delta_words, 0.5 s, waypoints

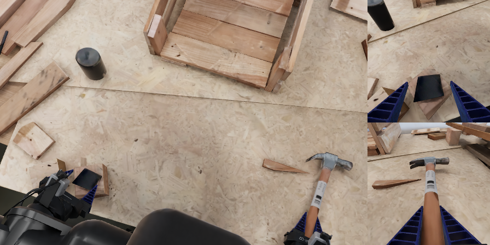R 368 1077 -8, 35 41 84, 92 1 -39, 32. L -274 989 92, 40 64 66, 86 0 -52, 79. Camera 1120, 0 97 25, 100 0 0

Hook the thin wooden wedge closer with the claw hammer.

R right 17 down 14 near 2 tipright 1 close 32 L right 0 open 1
